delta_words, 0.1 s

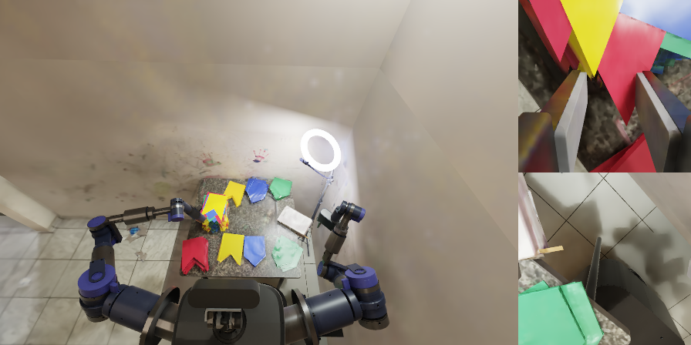R 415 1178 510, 0 100 2, 70 1 -72, 90. L -345 1206 609, 15 96 21, 83 -1 -56, 25. Camera 1356, 1 78 63, 100 -2 0

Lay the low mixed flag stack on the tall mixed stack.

R right 0 L left 1 down 3 near 1 tipaway 0 close 25
